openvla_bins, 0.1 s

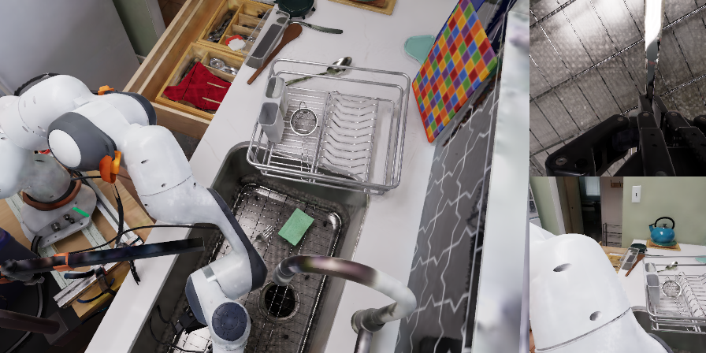R -94 439 991, -9 47 88, 77 -53 36, 7. Camera 1135, 0 -45 -89

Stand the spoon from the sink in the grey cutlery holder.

128 128 128 128 128 128 1
